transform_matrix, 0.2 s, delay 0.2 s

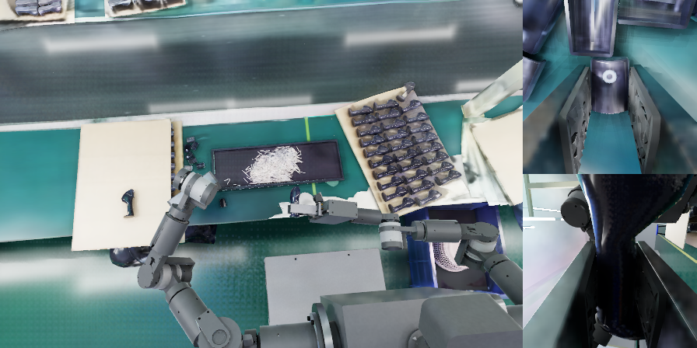R 322 186 194, 14 97 19, 2 19 -98, 17. L 399 477 13, -1 0 -100, 55 -83 0, 19. Camera 168 293 1139, 27 -2 -96, -8 -100 0
right matrix: 0.990 0.022 0.137 0.322 -0.138 0.191 0.972 0.186 -0.005 -0.981 0.192 0.194; gripper: 0.017
left matrix: 0.834 0.552 -0.007 0.399 0.552 -0.834 -0.001 0.477 -0.007 -0.003 -1.000 0.013; gripper: 0.019

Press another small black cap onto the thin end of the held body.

right matrix: 0.990 0.022 0.137 0.322 -0.138 0.191 0.972 0.186 -0.004 -0.981 0.192 0.194; gripper: 0.000
left matrix: 0.834 0.551 -0.006 0.399 0.551 -0.834 -0.001 0.478 -0.006 -0.002 -1.000 0.019; gripper: 0.011
